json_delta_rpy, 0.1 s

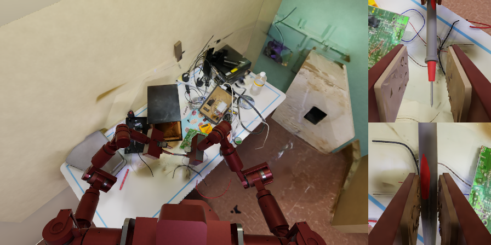R 412 -16 156, 3 37 -93, 100 -9 0, 9. L 422 90 190, -5 -71 -70, -100 8 -1, 22. Camera 43 -8 1198, 48 2 -88, 4 -100 0

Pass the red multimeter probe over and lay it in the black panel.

{"right": {"grip": 0.00}, "left": {"position": {"x": -0.7, "y": -6.7, "z": -6.5}, "rotation": {"roll": 0.0, "pitch": 0.0, "yaw": 0.4}, "grip": 0.42}}
